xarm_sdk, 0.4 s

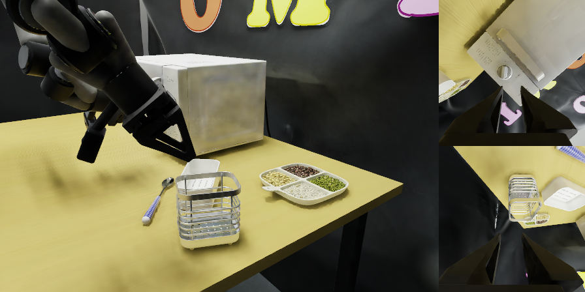R 380 -305 176, 57 -21 -79, 35 94 1, 39. L 453 51 170, 93 26 -25, -2 74 68, 33. Camera 176 -694 332, 53 78 -33, 83 -56 0
right.set_servo_cartesian([379.8, -304.7, 175.7, 179.5, 37.5, 159.2])
right.set_gripper_position(365)
left.set_servo_cartesian([452.7, 51.5, 170.3, 110.4, 43.8, 119.8])
left.set_gripper_position(310)

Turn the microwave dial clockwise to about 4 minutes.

finish()
